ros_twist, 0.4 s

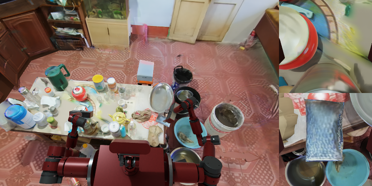R 478 -261 104, 12 30 -95, 93 -36 0, 92. L 471 420 135, 56 0 -83, -1 -100 -1, 92. Camera -117 -32 1351, 55 1 -83, 4 -100 2

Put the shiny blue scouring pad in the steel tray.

right_twist: {linear: {x: -0.002, y: 0.006, z: -0.058}, angular: {x: 0.00, y: 0.00, z: 0.00}}
right_gripper: {position: 0.092}
left_twist: {linear: {x: 0.000, y: 0.000, z: 0.000}, angular: {x: 0.00, y: 0.00, z: 0.00}}
left_gripper: {position: 0.092}
